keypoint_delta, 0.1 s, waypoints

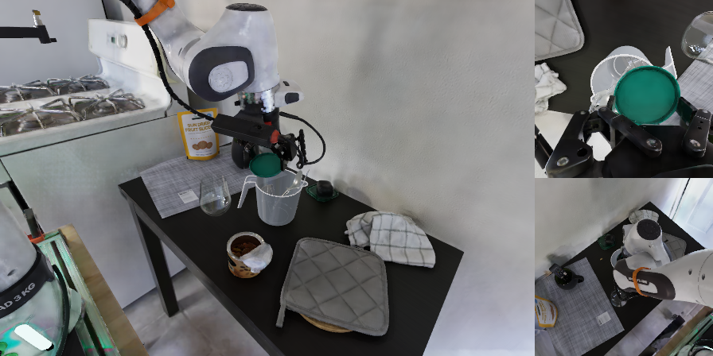R 13 334 580, 13 97 21, -86 0 52, 88. Camera 507, 2 54 84, 100 -3 0

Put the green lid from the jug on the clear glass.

R454498507483503494508501493
